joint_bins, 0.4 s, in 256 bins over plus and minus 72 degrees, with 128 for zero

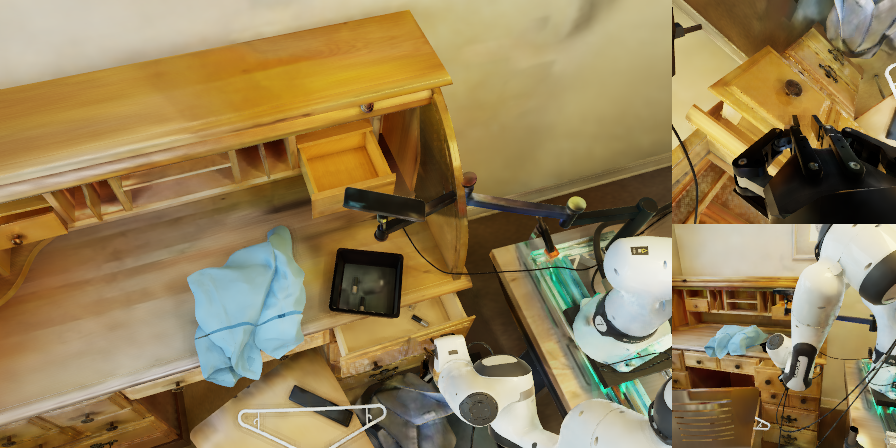R joints 69 63 -44 -143 38 164 46, 370 -108 119, -9 -62 -78, 74 48 -47, 24. Camera 722 260 1411, -14 -51 -85, -96 27 0

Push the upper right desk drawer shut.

126 141 127 133 126 128 131 68
